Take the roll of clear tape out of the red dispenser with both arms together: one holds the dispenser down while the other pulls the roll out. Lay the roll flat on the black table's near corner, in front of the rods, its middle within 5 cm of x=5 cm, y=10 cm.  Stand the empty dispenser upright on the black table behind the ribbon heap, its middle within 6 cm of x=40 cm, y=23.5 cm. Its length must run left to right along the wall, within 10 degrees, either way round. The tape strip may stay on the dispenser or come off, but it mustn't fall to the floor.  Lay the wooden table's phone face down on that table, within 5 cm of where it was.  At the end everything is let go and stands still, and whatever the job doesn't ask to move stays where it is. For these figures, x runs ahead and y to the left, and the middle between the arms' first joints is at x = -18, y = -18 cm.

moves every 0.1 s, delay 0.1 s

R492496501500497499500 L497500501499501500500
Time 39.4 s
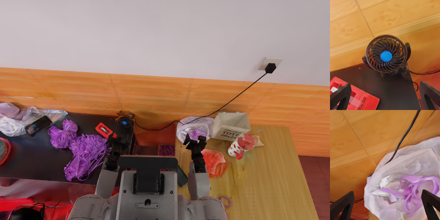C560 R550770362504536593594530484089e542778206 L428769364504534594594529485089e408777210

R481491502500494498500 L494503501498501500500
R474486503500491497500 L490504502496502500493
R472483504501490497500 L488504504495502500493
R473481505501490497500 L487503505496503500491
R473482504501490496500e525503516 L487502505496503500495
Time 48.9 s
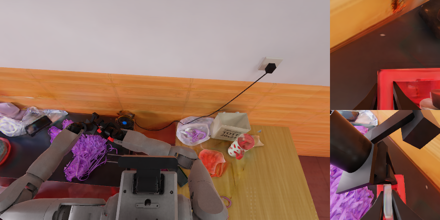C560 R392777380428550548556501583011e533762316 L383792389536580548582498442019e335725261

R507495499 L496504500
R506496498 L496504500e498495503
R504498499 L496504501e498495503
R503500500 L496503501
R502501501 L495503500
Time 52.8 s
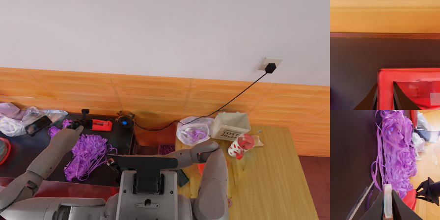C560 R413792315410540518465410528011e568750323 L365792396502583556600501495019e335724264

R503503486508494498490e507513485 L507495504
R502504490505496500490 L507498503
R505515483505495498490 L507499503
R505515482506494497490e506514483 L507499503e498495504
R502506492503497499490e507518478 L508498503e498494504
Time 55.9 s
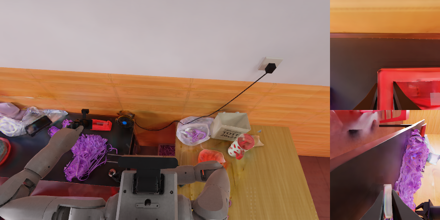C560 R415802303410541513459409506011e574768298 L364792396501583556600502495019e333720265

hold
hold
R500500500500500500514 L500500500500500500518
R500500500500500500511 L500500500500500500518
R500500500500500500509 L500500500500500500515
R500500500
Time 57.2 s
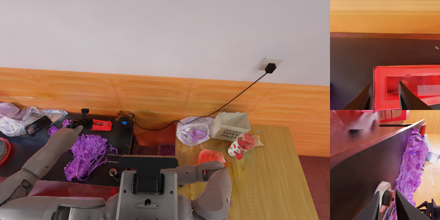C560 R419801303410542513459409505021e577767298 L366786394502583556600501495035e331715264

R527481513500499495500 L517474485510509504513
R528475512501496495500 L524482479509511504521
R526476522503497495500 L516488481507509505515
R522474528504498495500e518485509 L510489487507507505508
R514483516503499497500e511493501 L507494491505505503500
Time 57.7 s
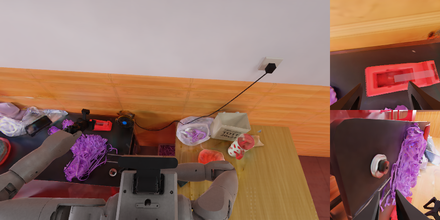C560 R430792311413549510451413501021e587762297 L373773390507572569598508482060e326698260

R516486509502499497527 L509495491504505502512
R523488505501497494527 L510492491506506503512
R528480513502497494515 L512490489507507504507
R520483518503499497500 L509493492504505503500
R520485516503498497523 L509495492504504502512
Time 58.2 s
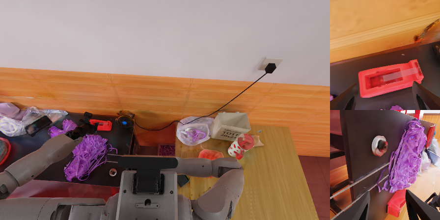C560 R440783317417555509445417496047e594755300 L380769385512564576595514473071e325688259

R524484512502497495523 L511493492506506503512
R524483510502497495512 L513495489506506503507
R525485514504498495517 L515494488507507503508
R526488512504498494516 L518493488510509504508
R529492507503497492513 L521495486510510505505
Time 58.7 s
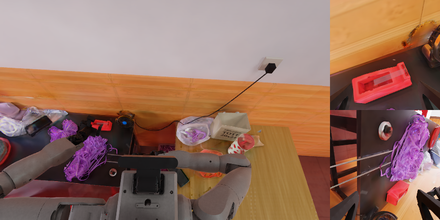C560 R451776322421561507438422491081e602746303 L387765382519555582591521465087e325682259

R530494505504496492506 L523497485510510504500
R530498503505496492500e518484494 L523498486510510504500
R531502500505496491500e518486492 L523500486510510504500
R530506496504496490500 L523502486511509503500
R529509493504495490500 L524504487511509503500
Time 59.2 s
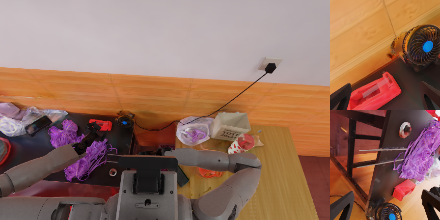C560 R466775323431572507428433481089e611737302 L398762375531540587581536454089e325681258

R528508494504495491500 L525506486510510503500
R529508495504495491500 L526505486510510503500
R530508495504496490500 L524504487510509503500
R530508494505496490500 L525504487510509502500
R528508494505495491500 L525504486510510502500
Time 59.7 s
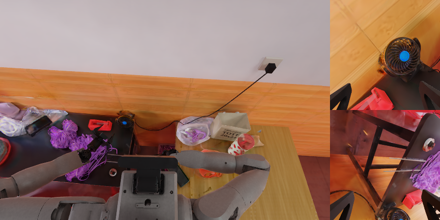C560 R480780320444582507420448470089e618731298 L411763368545525586569551449089e325689257

R529509494504495490500 L524505487511510503500
R529508494504495490500 L524505487511509503500
R528507494504495491500e512494485 L523505488510509503500
R529508494504496491500e512496483 L524504487510509503500
R530510492504496490500 L524503488511509503500
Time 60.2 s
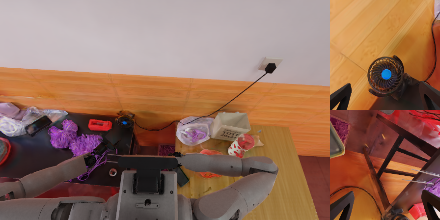C560 R494784318458590509416465458089e624726293 L424764361559511580556565449089e326699255

R529510490503495490500 L524504488511509502500
R528509491503495491500 L524505488510510502500
R529509493504496491500 L524504488511509503500
R530509493504496490500e510496481 L523503488511509503500
R529508492504495490500e510497480 L524502488511510502500
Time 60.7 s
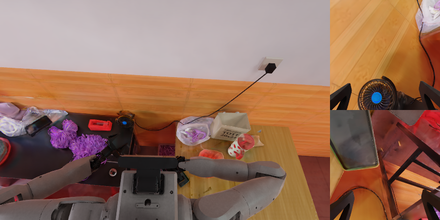C560 R508788314473595513415483449089e629723286 L436766354573501569542578454089e328710253

R527510489503495491500 L524502490511510502500
R517507492501498495500 L514501496506505501500
R514509495501499496500 L513501495505504501500
R513512497502498495500 L515501493507506502500
R513514495501497495500 L515501492507506502500e507517496
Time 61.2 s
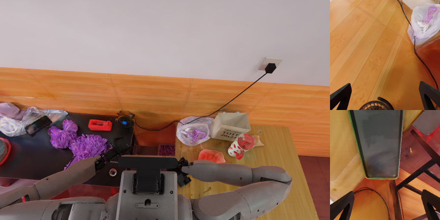C560 R518792313484597518417496444089e632721280 L445766349581494558534586461089e331719252

R508513497500499497500 L512501495505504501500e507516496
R503512500 L510503494504504500500
R499510500 L509504494503503501500
R498510499e497509496 L506502497503502501500
R497509498e497509496 L506500498503502501500
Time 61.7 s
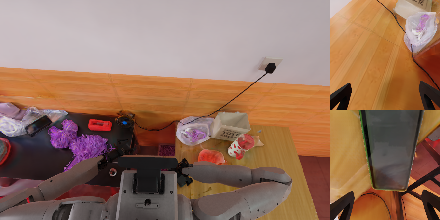C560 R522797313488598519418501443089e632722278 L450767346586491550528590467089e334725251

R497510496 L506500497503503501500
R498509496 L507501497503503500500
R498505500 L504502499
R498503499
R498501498
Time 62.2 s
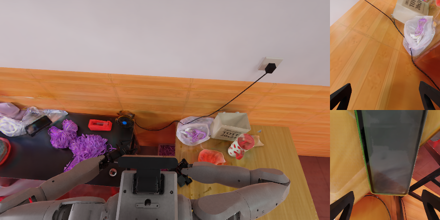C560 R522800313488598518418501443089e631724278 L453767345588490547527591470089e335727251

R498501498
R498501498
R498500498
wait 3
R500507498 L506500497501501501500
R501514497 L512501495503503501500
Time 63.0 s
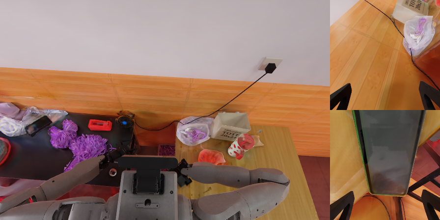C560 R521801313488598518418500443089e631724278 L453767345588490547526592470089e335728251

R501521496 L518502493504504501500
R500523498 L522502492504504501500
R499520500 L522502492505504501500
R497516502 L522502493505504501500
R498510502e496510496 L522502493505504501500
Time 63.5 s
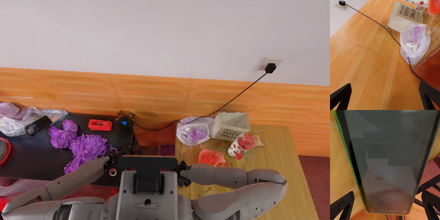C560 R521810312488598518418500443089e630727277 L462769341591489539522594475089e339734251

R498508502e497509495 L522502493505505502500
R500506498499499500477 L521502493505505502500
R500503497499499500477 L521501494505504501500
R500486501498502505489 L521502493505504501500
R500473503497503509489 L522503492504504501500
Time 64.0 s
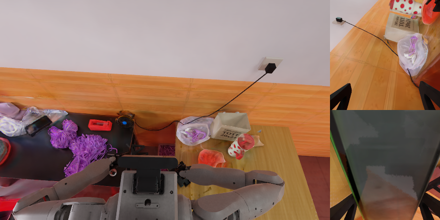C560 R520813312487598517418499442079e630729275 L473770337594489531517597483089e344742252

R505471506496505513489 L522502492504504501500
R511476514498507514490 L522501493504503501500
R514484513496508515490 L521502492504503501500
R514487511495507515490 L521502492503503501500
R513487512496507516490 L521502492503503501500
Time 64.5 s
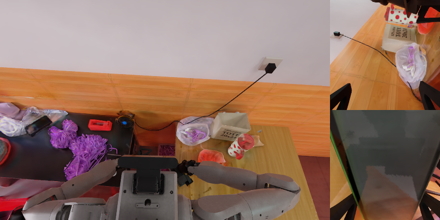C560 R520802312462592510418472451079e636717269 L483772331597489523514598489089e349749253

R513487513496507515490 L521501493503502500500e515516499
R513487512495507515490 L522502493503502500500e515517498
R511487512495508516490 L522503491502502501500
R511487512496508516490 L521502490502502501500
R512488511495507516490 L521502490502502500500
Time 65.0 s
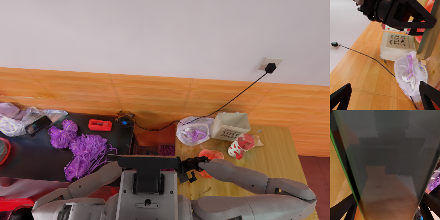C560 R523796317437577508426444464079e641707261 L494773327598490518512599493089e356756253

R511488510495507516490 L521501493502501500500
R510488510495507515490 L522501493502501500500
R510487510495507516490 L521502492502501500500
R509487510495507517490 L521502492502501501500
R510487510495507516490 L521502492502501501500
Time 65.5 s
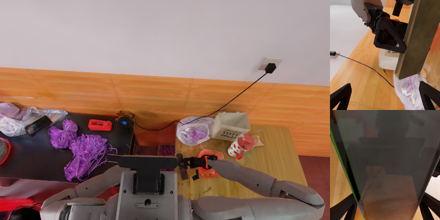C560 R527790321418556510443421478079e643702256 L504775321598490514511599496089e362762253

R509487509495506516490 L521501492
R509487509495506517490 L521501492501501500500
R509488509495507517490 L521502492502502500500
R506493506497505509490 L513500497
R504494504497503508490 L512499500
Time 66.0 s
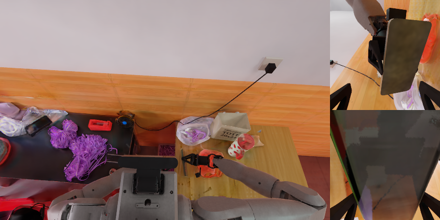C560 R531784325407532516466406490079e643701255 L515776316599490511511599499089e369768254

R503489505497503511490 L513500499
R504489506497504512490 L513500500
R503495504498503506490 L509499500
R501495502498502506490 L507499501
R500493503498502507490 L506500502
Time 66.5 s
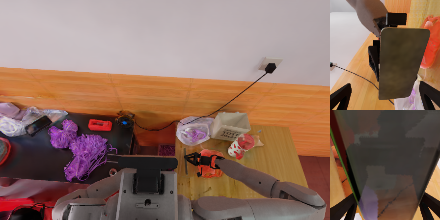C560 R533781327404521519478403495079e643701254 L519775316599489511511599499089e373770254

R501493504498502507490 L507500503
R501493503498502506490 L508499502
R501492503498502507490 L508499502
R501492503499502507490 L508500502
R501495502499501504490 L505500502
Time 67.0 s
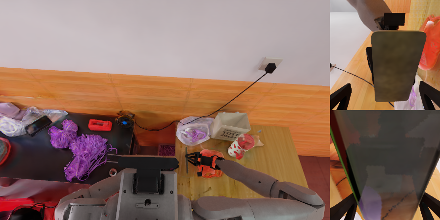C560 R534779328403512522488401499079e643702254 L523775316599490511510599499089e376772255

R499497501 L502500501
R499497501
R499496502
R499496502
R500497501
R500498501
